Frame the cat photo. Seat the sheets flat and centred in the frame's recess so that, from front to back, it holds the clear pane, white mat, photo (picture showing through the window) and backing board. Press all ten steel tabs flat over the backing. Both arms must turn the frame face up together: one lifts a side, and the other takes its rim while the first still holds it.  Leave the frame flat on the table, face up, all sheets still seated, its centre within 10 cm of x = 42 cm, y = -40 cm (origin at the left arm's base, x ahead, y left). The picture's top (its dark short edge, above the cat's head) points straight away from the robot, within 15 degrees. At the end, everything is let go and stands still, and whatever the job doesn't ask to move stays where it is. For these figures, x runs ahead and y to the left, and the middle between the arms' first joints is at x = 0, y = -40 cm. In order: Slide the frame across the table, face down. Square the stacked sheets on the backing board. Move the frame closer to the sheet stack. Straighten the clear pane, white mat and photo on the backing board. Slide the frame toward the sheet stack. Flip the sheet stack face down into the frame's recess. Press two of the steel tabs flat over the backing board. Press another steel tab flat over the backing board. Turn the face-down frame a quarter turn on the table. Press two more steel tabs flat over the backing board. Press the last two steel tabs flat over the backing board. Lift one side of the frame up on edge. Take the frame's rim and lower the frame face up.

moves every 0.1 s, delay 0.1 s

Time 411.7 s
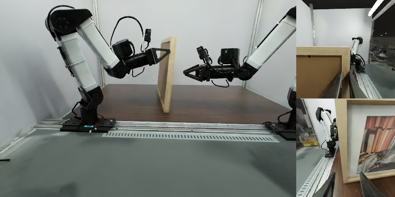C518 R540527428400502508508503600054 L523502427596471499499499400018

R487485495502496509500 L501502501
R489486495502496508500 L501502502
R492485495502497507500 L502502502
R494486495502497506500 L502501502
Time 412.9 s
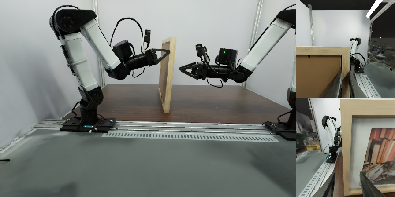C518 R536523426400493503503502600054 L523503427595469497496499400018

L502500501
L502500501
L502500502
L501501502
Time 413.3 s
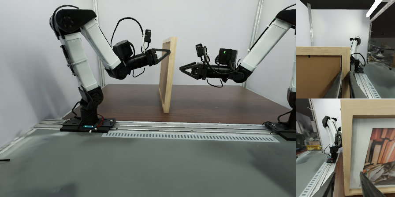C518 R536523426400493503503502600054 L523502427595470496495499400018

L500501502
hold
hold
R494502501500497505500
R487503502501494510500
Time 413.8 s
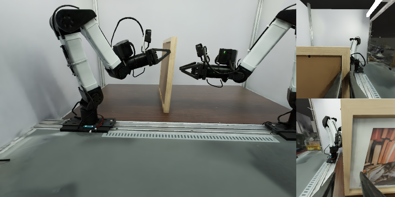C518 R536523426400492502502502600054 L523502427595470496495499400018

R482502502501494509500
R484496499501496507500
R492484496502498507500
R493481495503499506500
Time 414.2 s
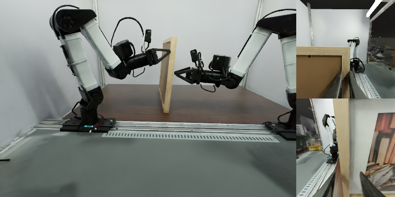C518 R530526427401487498498503600054 L523502427595470496495499400018

R493490497501500504500
R492495499
R492497500
R492499501499501500492
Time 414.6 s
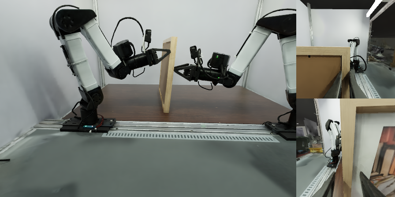C518 R528523426401484496496501600054 L523502427595470496495499400018

R492499502499502500492
R493500502499502500494
R495504502499502499483
R497506502498502498484
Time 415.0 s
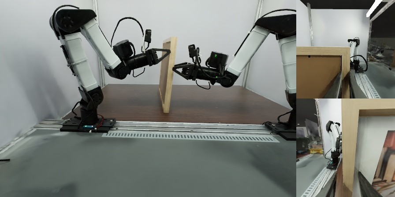C518 R526522426402483495495500600041 L523502427595470496495498400018

R498505503498502498490
R499504501
R499504501
R499504500
